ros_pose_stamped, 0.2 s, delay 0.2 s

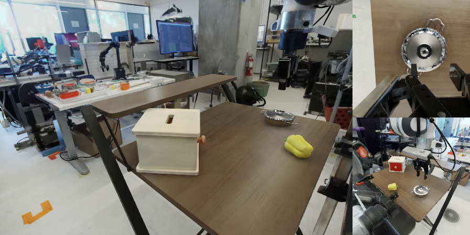R 550 -129 138, 0 0 -100, -9 100 0, 50. Camera 342 559 287, 69 -62 -37, -68 -73 -4
pose: {position: {x: 0.5498, y: -0.1289, z: 0.1382}, orientation: {x: 0.047, y: -0.999, z: -0.002, w: 0.001}}
gripper: {position: 0.0499}

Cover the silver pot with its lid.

pose: {position: {x: 0.5515, y: -0.1293, z: 0.1348}, orientation: {x: 0.043, y: -0.999, z: -0.002, w: 0.002}}
gripper: {position: 0.0504}
